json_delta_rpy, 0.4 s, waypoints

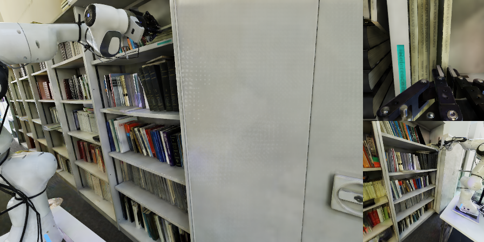R 599 -211 867, 100 -4 2, -2 0 100, 10. Camera -116 -828 621, 78 58 -22, 58 -81 -9

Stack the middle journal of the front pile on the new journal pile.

{"arm": {"position": {"x": 2.9, "y": -1.0, "z": -2.0}, "rotation": {"roll": 0.3, "pitch": 0.4, "yaw": -0.1}, "grip": 0.33}}
